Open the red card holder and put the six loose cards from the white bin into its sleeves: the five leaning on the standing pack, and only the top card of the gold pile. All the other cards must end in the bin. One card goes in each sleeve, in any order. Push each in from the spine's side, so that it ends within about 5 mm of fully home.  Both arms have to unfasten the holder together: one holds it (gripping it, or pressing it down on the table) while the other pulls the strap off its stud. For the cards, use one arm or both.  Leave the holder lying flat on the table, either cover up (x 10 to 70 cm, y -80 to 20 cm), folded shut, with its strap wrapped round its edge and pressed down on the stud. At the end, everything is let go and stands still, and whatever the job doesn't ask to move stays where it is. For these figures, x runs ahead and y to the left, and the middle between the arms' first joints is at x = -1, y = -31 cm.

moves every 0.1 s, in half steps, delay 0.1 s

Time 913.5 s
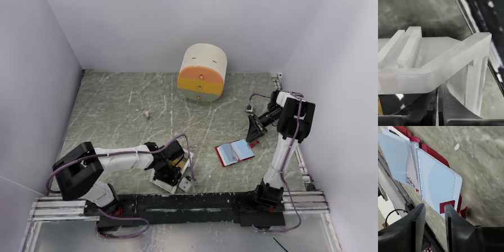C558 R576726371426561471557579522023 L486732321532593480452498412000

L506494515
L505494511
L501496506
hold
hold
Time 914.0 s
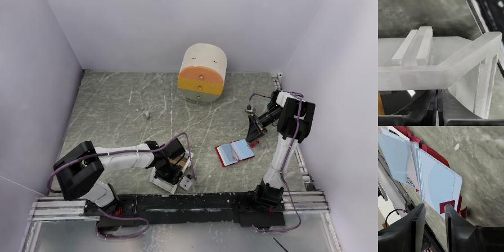C558 R576726371426561471557579522023 L487732323532593482451500413000

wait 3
L502500502
L503500507
L507500509
L506500513
L506498513
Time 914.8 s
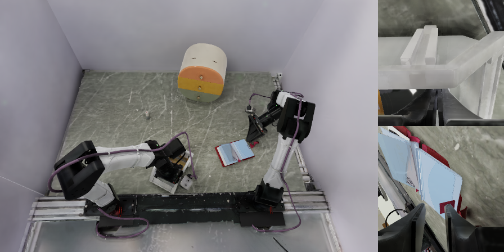C558 R576726371426561471557579522023 L488731324532593483452500412000

L506496515
L505498511
L501500506
L497502504
L499502504
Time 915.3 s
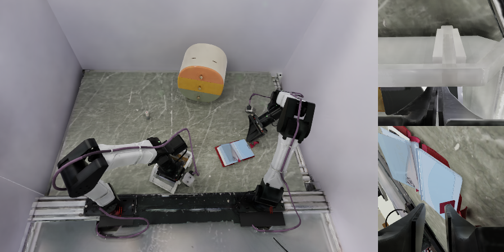C558 R576726371426561471557579522023 L489731327533593483452501412000

L501500506
hold
hold
L497502495
L495504495
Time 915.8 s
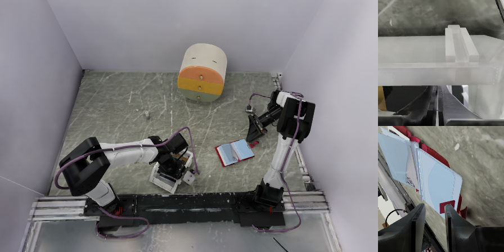C558 R576726371426561471557579522023 L490731328533593483452501412000

L497502495
L499502496
L499500496
L501500496
L501500496
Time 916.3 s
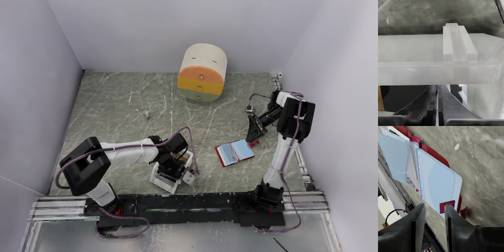C558 R576726371426561471557579522023 L489731328532593482452500413000

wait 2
L501498494
L499498492
L502484500505500495500
L505468507511500494500
L519468533520500489500
L531472553526500486500
L534478559526498486500
L533486565526498486500
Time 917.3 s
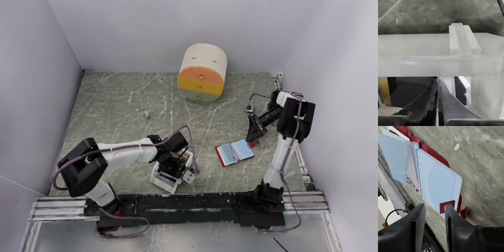C558 R576726371426561471557579522023 L491728331535593487451506413000

L531490563526498488500
L532494561526498488500
L530494555524500489500
L527492550523498491500
L522492544519498493500
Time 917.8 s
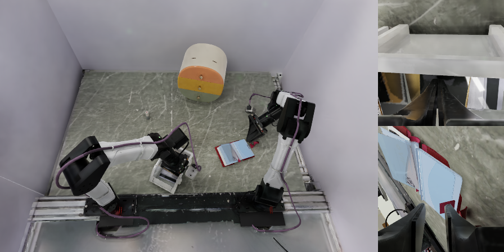C558 R576726371426561471557579522023 L495728337540591494452515414000

L521496539517498492500
L519500537515498494500
L517504537515498494500
L517504537513498496500
L515500535513498496500
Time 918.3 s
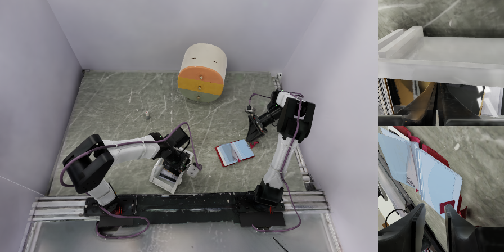C558 R576726371426561471557579522023 L497730340541591496452518414000

L514496530513498496500
L510496526513498496500
L509494522511498495500
L507496521511498495500
L507496519510496497500
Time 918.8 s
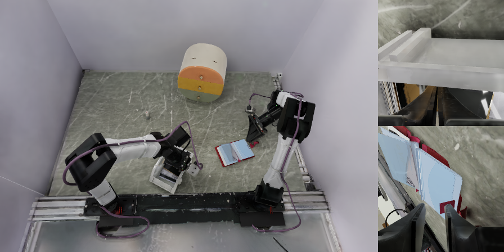C558 R576726371426561471557579522023 L498730342542591497452519415000

L507496519510498497500
L506496515508498497500
L503498510506498499500
L501500504
hold
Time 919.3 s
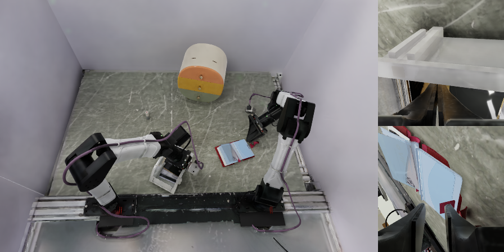C558 R576726371426561471557579522023 L499729344543590502453524415000

L496502497
L497502495
L497502493
L497502493
L497502493
L497502493
L497502493
L497502495
L497502495
hold
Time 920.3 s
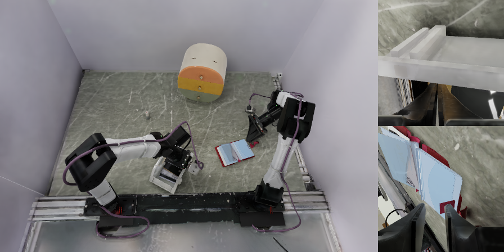C558 R576726371426561471557579522023 L499730345543590502453525415000

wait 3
L500502500
L500508500
L500512500
L502514500
L504510503
L507508505
L507506505
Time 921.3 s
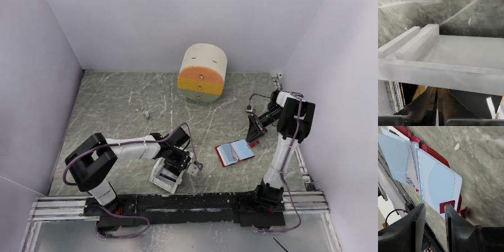C558 R576726371426561471557579522023 L498731344542591502453524415000

L507506505
L506506503
L506506503
L506508503
L504506503
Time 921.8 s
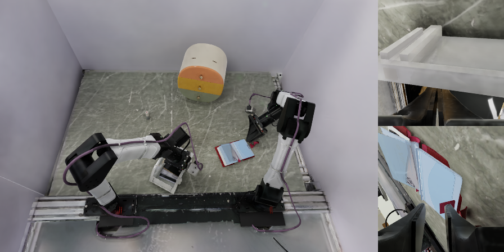C558 R576726371426561471557579522023 L498731344543590502453524415000

L502504500
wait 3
L499500496
L497500493
L494500489
L492500487
L488500484
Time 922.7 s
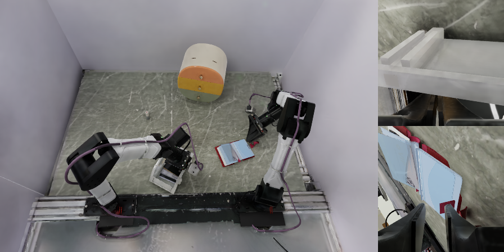C558 R576726371426561471557579522023 L499732345544590503453525415000

L485500480
L487500480
L487500480
L486500482495498503500
L486500484495498503500
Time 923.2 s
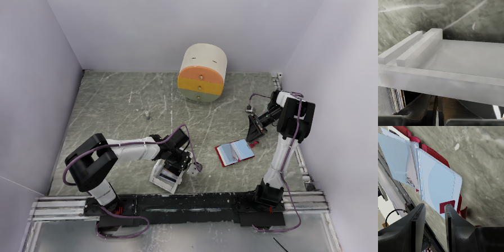C558 R576726371426561471557579522023 L499732344545589503453527416000

L486500484495498503500
L488500486495498505500
L490500488495500505500
L491500493
L493500495
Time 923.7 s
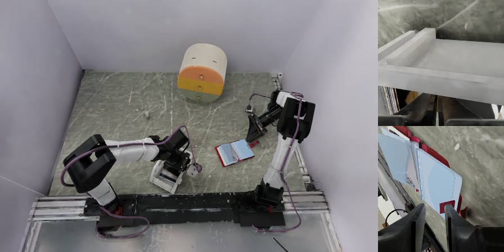C558 R576726371426561471557579522023 L498731343544590503454525415000

L494500497
hold
hold
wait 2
L503498505
L503498505
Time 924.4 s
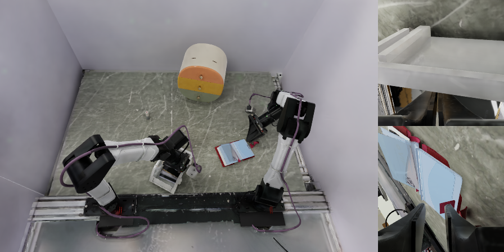C558 R576726371426561471557579522023 L497731342543590502453524415000

L503500505
L504500503
L506500503
L505488505
L505478505
L505478505
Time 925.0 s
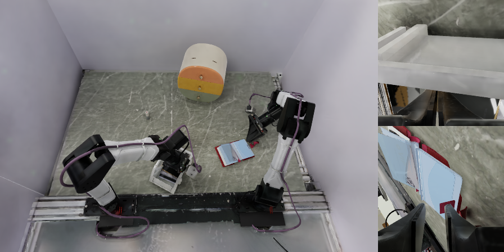C558 R576726371426561471557579522023 L496731341541591501453522414000

L511478508505500495500
L514480512507500493500
L518480515507500491500
L518480515507500491500
L518480515507500491500
L518480515507500491500
L516482514507500491500
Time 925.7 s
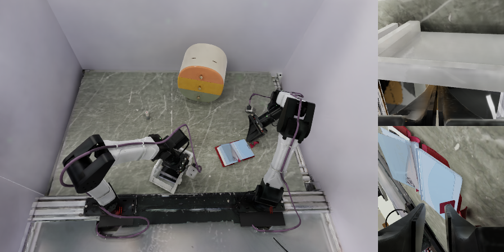C558 R576726371426561471557579522023 L495731341540592499453520414000

L512484512507500493500
L511488510505500493500
L509494507
L505498505
hold
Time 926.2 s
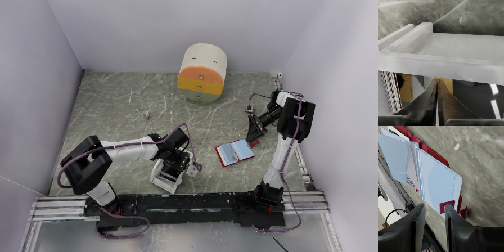C558 R576726371426561471557579522023 L497729342543590502453524415000

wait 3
L498502498
L498502498
L498502498
L498502498
L498502498
L498502498
L501504504
L505506509
L506506511
L508512513
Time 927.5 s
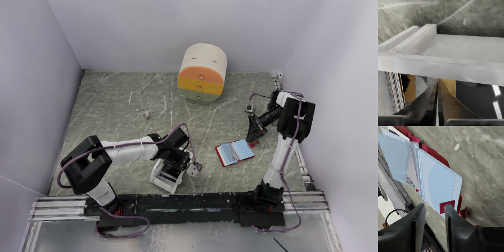C558 R576726371426561471557579522023 L498728343544590502453525415000

L506518513
L503526510
L503528510
L501524508
L499520506
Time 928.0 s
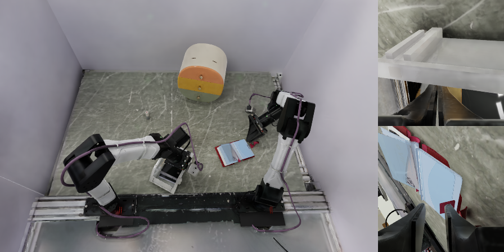C558 R576726371426561471557579522023 L499729344544590502453525415000

L497518506
L495518503
L495518503
L494518501
L494516501
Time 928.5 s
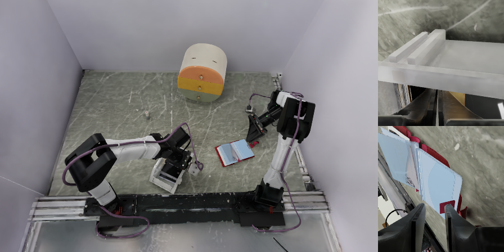C558 R576726371426561471557579522023 L499731344544590502453525415000

L496510499
L498504500
hold
hold
hold
L498502498
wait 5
L497502495
L495502491
L492502489
L490502484
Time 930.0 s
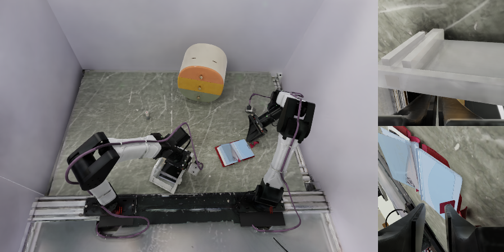C558 R576726371426561471557579522023 L498732344543590501453524415000

L492498485
L494496483
L491496480
L489496480
L489496480
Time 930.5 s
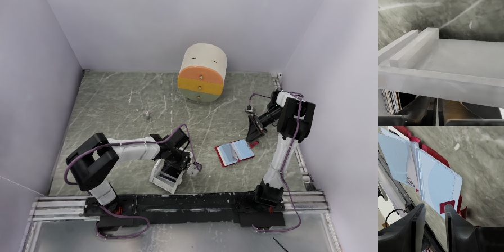C558 R576726371426561471557579522023 L498732344544590502453525415000

L490496482
L492496485
L492496485
L492496487
L493496493
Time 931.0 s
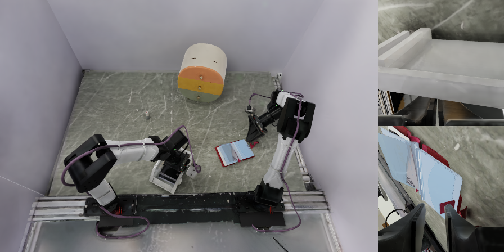C558 R576726371426561471557579522023 L497732342544590501453525415000

L494496499
L498498502
L497498504
L499498504
L499498504
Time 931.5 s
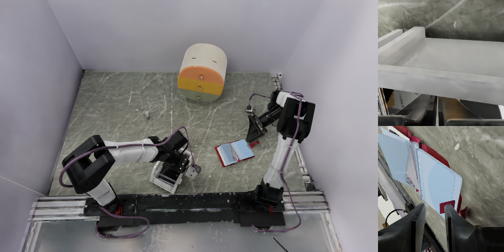C558 R576726371426561471557579522023 L496732341543590501453523415000

L501498504
L501498504
L502498502
L502498502
L504498503
L504498503
L503496505
L505494509
L503478505500500502500
L502460500498500502500
L491460478487502504500
L478464456479502503500
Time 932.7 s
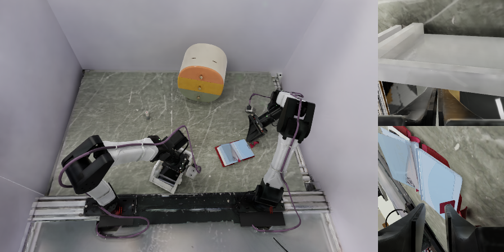C558 R576726371426561471557579522023 L496729341542591501453522414000

L465482432469502506500
L463492420463502507500
L470500429467502507500
L470506431467502507500
L473510435469502506500
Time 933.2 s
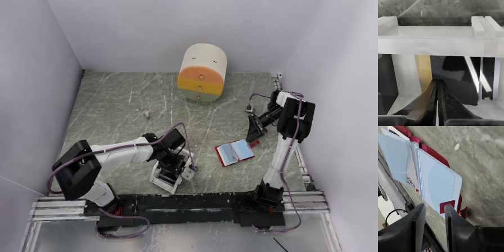C558 R576726371426561471557579522023 L490726332539592489452510413000

L472508439471500506500
L478506444473500504500
L483504453477500503500
L487510462482500501500
L489516466484500502500
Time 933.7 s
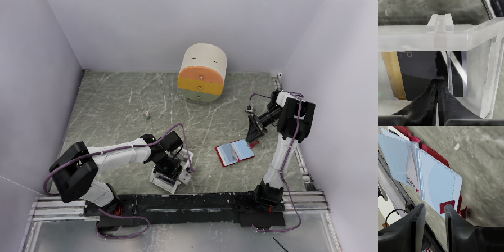C558 R576726371426561471557579522023 L487726326536591481452501412000

L492520471486500500500
L496520473488502500500
L501518480490502499500
L506514487492502497500
L510512489493502495500
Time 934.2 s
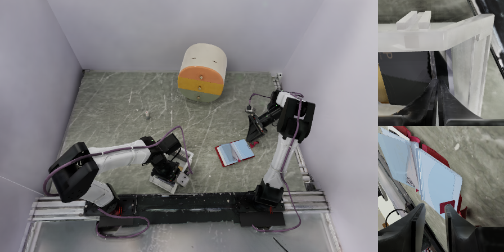C558 R576726371426561471557579522023 L485728323534591478453497412000

L508510489492500497500
L508510487492500497500
L506510487492502497500
L506510487492502497500
L506508489492502499500
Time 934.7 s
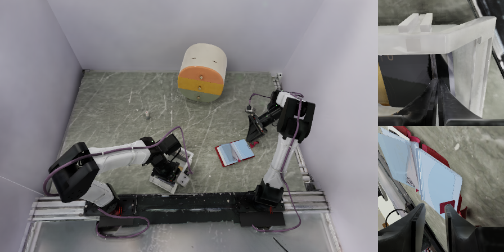C558 R576726371426561471557579522023 L485729323535591478453497412000

L505506493494502499500
L503506494
hold
hold
hold
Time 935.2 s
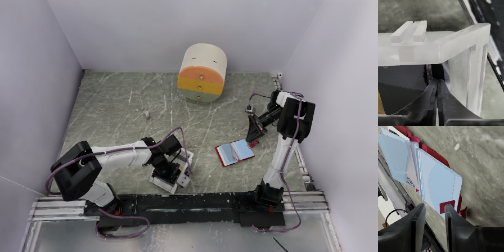C558 R576726371426561471557579522023 L486730322536590475452495412000

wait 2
L500498502
L500496502
L501496504
L503496508
L503496510
L506494513
L508492515
L512488518
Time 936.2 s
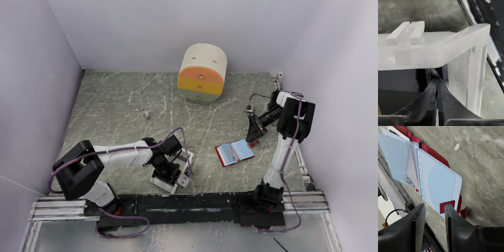C558 R576726371426561471557579522023 L485731321534590474452493413000

L510488516
L510488516
L506488513
L506488513
L506488513
L506488513
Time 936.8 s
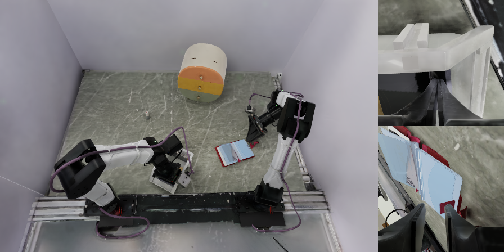C558 R576726371426561471557579522023 L486731322535590474452493413000

L505490511
L499494506
hold
hold
hold
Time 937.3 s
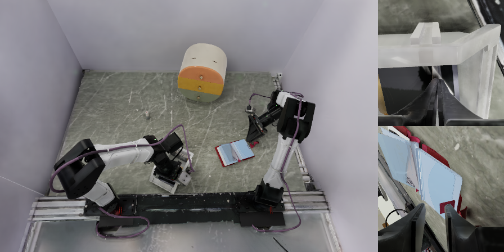C558 R576726371426561471557579522023 L487729324535590475451495413000

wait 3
L501500496
L497500493
L497500493
L497500493
L497500493
L497500493
L497500493
L497500493
L497502493
